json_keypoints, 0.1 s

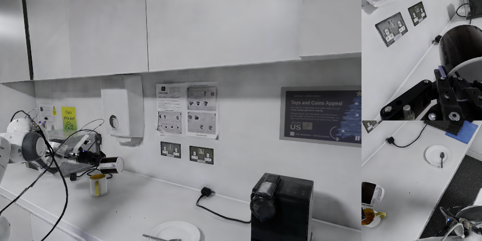R 684 284 175, 54 -83 -16, -82 -47 -34, 7. Camera -94 -778 562, 80 59 -13, 59 -81 -2
{"arm": {"points": [619.6, 383.6, 193.8, 695.1, 290.4, 179.4, 672.8, 277.8, 170.3]}}

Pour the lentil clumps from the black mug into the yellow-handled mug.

{"arm": {"points": [623.4, 384.4, 190.7, 696.0, 289.8, 174.2, 679.6, 280.5, 167.5]}}
